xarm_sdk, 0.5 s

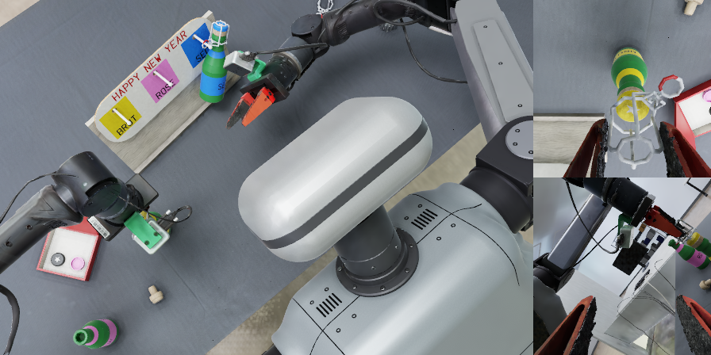R 352 -43 234, -25 95 18, 44 28 -85, 52. L 351 201 201, 0 0 -100, -9 100 0, 34. Camera 90 121 1064, 18 -15 -97, -64 -76 0
right.set_servo_cartesian([351.9, -43.1, 233.9, -78.1, -29.5, 8.6])
right.set_gripper_position(521)
left.set_servo_cartesian([351.3, 200.9, 201.4, -179.7, 0.0, -174.8])
left.set_gripper_position(344)

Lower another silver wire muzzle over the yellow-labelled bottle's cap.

right.set_servo_cartesian([352.0, -43.2, 234.2, -78.1, -29.5, 8.6])
right.set_gripper_position(524)
left.set_servo_cartesian([351.5, 201.2, 186.0, -179.7, 0.2, -174.6])
left.set_gripper_position(0)
